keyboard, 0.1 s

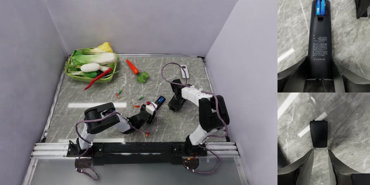R 256 935 449, 12 98 14, 78 0 -62, 30. L 104 935 422, 58 34 74, 78 0 -62, 47. Camera 953, 2 85 52, 100 -2 0

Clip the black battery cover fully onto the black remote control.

R> f2 L> x46
